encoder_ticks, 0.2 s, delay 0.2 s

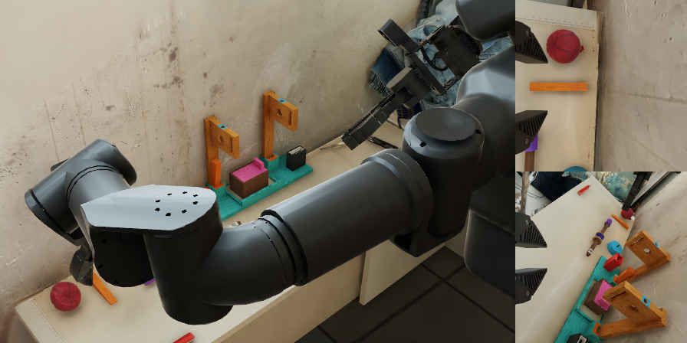R joints -93 -74 109 -135 -110 21 -9, 359 -44 172, 25 73 -64, 65 -62 -45, 25. L joints 86 96 78 -96 111 54 24, 458 462 78, 33 1 -94, 3 -100 0, 58. Camera -318 775 904, 60 -51 -61, -65 -76 0
990,1207,3291,509,792,2292,1942,25,3022,3136,2940,958,3314,2665,2320,58

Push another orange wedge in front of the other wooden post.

990,1207,3291,509,792,2292,1942,26,3033,3146,2932,968,3300,2646,2306,58
